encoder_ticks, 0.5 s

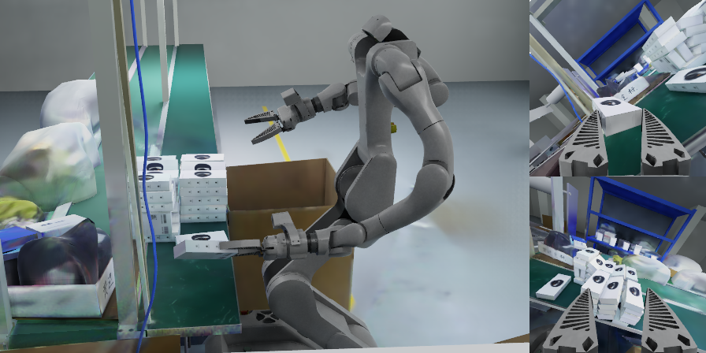R joints -155 6 5 -168 -21 -24 17, 365 -260 298, 93 -1 -36, 11 -94 31, 119. L joints 112 35 22 -92 14 -13 40, 490 274 102, 100 2 -2, 0 -78 -63, 95. Camera 540 1843 896, -10 -93 -34, -99 11 0
287,2116,2101,137,1806,1772,2241,119,3325,2442,2296,996,2207,1902,2506,95

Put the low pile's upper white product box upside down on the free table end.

287,2116,2101,137,1806,1772,2241,119,3276,2496,2448,930,2724,2520,2417,55
